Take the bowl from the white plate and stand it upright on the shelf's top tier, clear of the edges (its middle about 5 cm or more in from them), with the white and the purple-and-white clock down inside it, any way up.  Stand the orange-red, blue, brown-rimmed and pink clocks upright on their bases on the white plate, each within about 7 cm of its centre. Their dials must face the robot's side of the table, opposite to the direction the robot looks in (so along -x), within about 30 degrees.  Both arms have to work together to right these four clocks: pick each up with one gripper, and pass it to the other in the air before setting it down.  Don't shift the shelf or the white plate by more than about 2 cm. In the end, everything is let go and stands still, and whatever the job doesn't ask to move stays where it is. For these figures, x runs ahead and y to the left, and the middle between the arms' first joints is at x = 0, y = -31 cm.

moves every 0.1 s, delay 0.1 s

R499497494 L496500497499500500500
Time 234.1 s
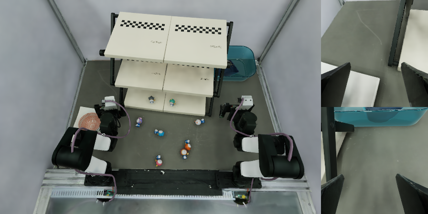C561 R585720378499519598600508499086 L432720381483511598598509516086

R498495489499500501500 L492499494497499500500
R497491481498499501500 L487498489495499500494
R497488476 L483495486494499500494
R496492472496499502500 L482497483493500499491
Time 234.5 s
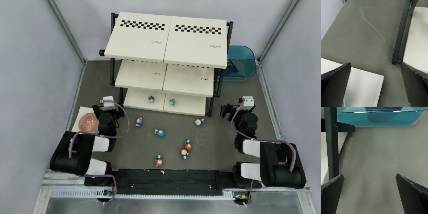C561 R585716375499517598600508500086 L429719380481513597598510518083

R495500470493499503500 L482504481490500498495
R494506470491499503500 L483511479487501497493
R494510470489499503500 L483513478486502496500
R494512470489498503495 L482512477486502495492
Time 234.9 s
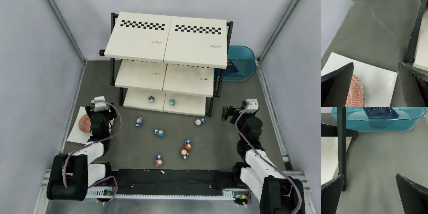C561 R585709368499514599600509500086 L420716374477519595597509522073

R494512470488498504495 L482509477487502493494
R493510470489498504495 L481506476487502491490
R492507470489498504500 L480501477489502489493
R489502471490498504500 L477497476490502486488
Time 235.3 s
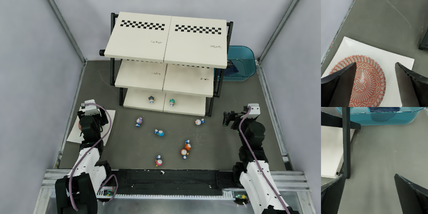C561 R583709359498520598599510500081 L410718366473531591596506526062

R487497471490498504500 L476496474492502484492
R480496471490498504500 L477496472494503482488
R477499470488499504500 L480495473497504481493
R475502473488501504495 L485493478500506482490
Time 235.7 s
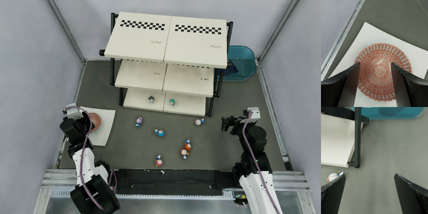C561 R576705352490524597599513507081 L397718356470541586593493536048

R477503478488504503495 L489491483503507484494
R479503484489507503494 L495490490504508487493
R479502490491510502500 L499490494505508490500
R473502496491511502500 L504489500504508494500
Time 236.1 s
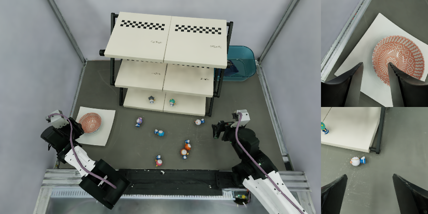C561 R562707345481535592598517514074 L390719349475545585590478538040

R466501500492511502500 L505486505504507498500
R459499505494511502500 L506487507504507500500
R453496509496511503500 L504488506503505501500
R445494514499510505500 L503489505503505501500
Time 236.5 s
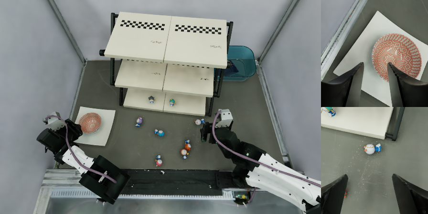C561 R548713343483550585599512512074 L391718348478544587590475536040

R439493517500509506500 L502489505502504501500
R433494520501507506494 L501490505502504501500
R429495521501506506494 L501493503502503501500
R423497523502504505494 L501498501
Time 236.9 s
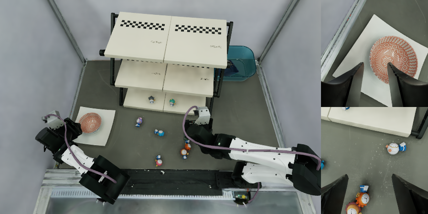C561 R528716347487556582599510510069 L391715350481542588591475532040

R419501523502503503500
R416504523503502500500
R415505522504501499500
R416506521506500498500
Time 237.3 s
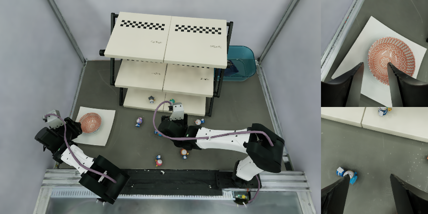C561 R505720353486558580599509511067 L392715350482542589592475530040

R419507520507499496500
R429507518508499495500
R438506516508498493500
R458504512508499492495
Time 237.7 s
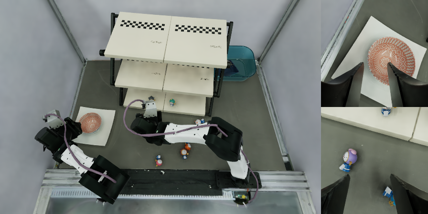C561 R474725360483555582598508515067 L392715350482542589592475530040

R471501510507499492495
R488499506506500493500
R499497504505501494500
R504496502504502495500
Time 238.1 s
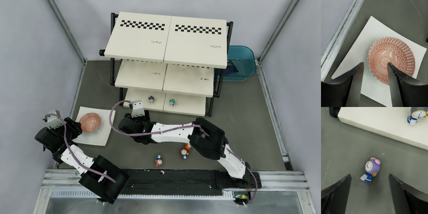C561 R466727362482553583598505518062 L392715350482542589592475530040

R505495501504502496500
R504495501504502496500
R504496501504502496500
R503496501503501497500
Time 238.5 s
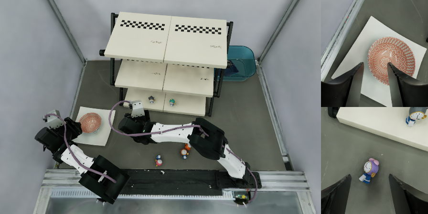C561 R467727362484552584598503517062 L392715350482542589592475530040

R502497501502501498500
hold
hold
hold
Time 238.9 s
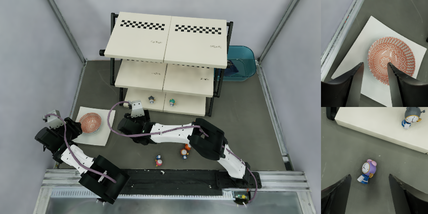C561 R467726362485550585599501517062 L392715350482542589592475530040

hold
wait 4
R497511506500501500500 L498505504499498501500
R494520513 L497510508499497500500
R494528515500502500500 L494517513499495501500
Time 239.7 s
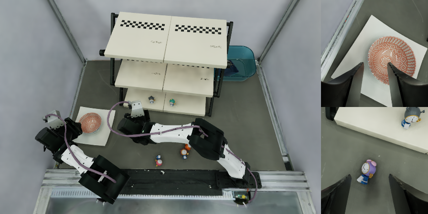C561 R466728363486551585599500517062 L392717350481543588591475532040

R496530516 L491519518500494501500
R497523515500502502500 L488519519502492502494
R497515515501502504500 L485516520503491503494
R496505512501501505500 L485512516504492505500
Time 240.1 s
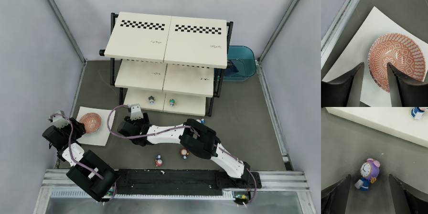C561 R466738365489552585599496516062 L392727354480547586589473536035

R496500509501501505500 L486508514505494506500
R497498507501500504500 L488503510506496506500
R498498506500500503500 L490500508505497505500
R499499506 L492494508505499505500
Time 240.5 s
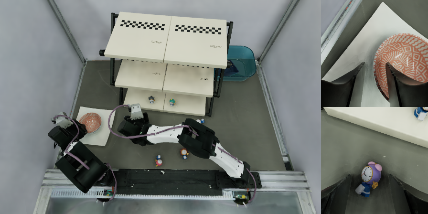C561 R465738366488551585599498515062 L390733355476546585588474540034

R500499506 L494492507504499504500
R500500505500500502460 L496493505503499503500
R500500503500500502460 L498494504502499502500
R499501500499500501460 L498496504
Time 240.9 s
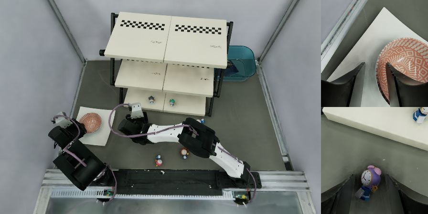C561 R465738368488550586599500514028 L389732356474544586588475540034

R500502498499499500472 L499496504
R501503497499499500473 L499496503
R501502498499500500473 L499497502
R501502498 L499498501501500501466
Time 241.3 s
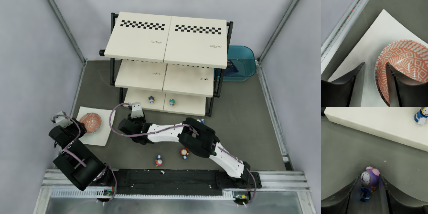C561 R465738367487550586599501515028 L389731357473543586588475540034

R502502498 L500498501501500501466
R502502498 L500499501500500501478
R502502498 L500501499499500500494
R502502498 L500501499499500500494
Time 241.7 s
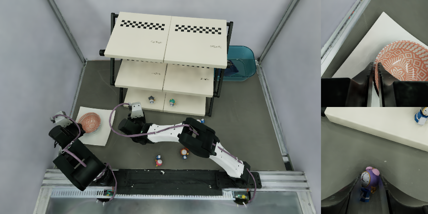C561 R465738367487550586599501515028 L389731357473542587588475540007

R502501499 L500501499499501500494
R502502499
R502502499
R502488496
R503474493
R504451489497493497490 L501495499
R503428487496486496490 L501488499
R497404486496472498490 L501477499
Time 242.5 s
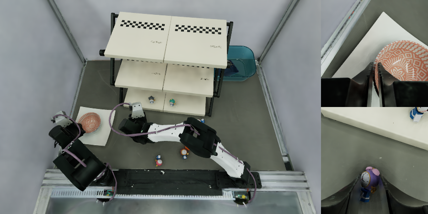C561 R467737366488554584599497516028 L389731357473543586589476540007

R494390487497462499490 L499465501
R494392487500454499490 L499452505
R496402487504451497490 L500444507504502501494
R499427480507455496490 L517452506502510500494
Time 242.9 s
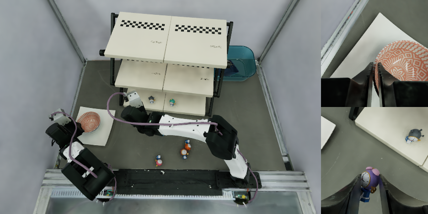C561 R466708361463557573589499546028 L390724356474545585589476539007

R500445471508459496490 L533463506501518499494
R500466467507471498490 L552477507499527497494
R499478468506481500490 L564485509499533496493
R496482478505489503490 L569486509501537496493
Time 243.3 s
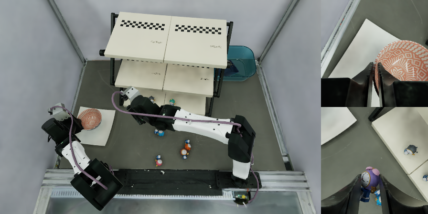C561 R469696355445559559570493572028 L397715356485547587593477528007

R492481486505492504490 L569484509502537497494
R491476496505495506490 L569482509504538498494
R491472500506497507490 L569480510505538498494
R491472501505497508490 L569480509506537497494
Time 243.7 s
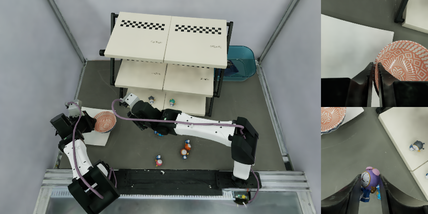C561 R469699350443561555565491576028 L419716357521550584596475492007

R491472501505497508490 L568480508505536496494
R491473500505498508490 L567481508505536495494
R492477501504498507490 L567482507504536494494
R493485500503499505490 L566482507505535493494
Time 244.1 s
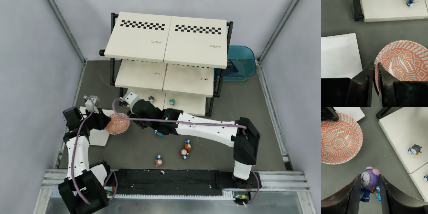C561 R468694350440557556564492577028 L438714358549550572587473459007

R495493501 L566482506505535493494
R497499501 L561481506505532492493
L556480507506529492494
L544479507507523492494
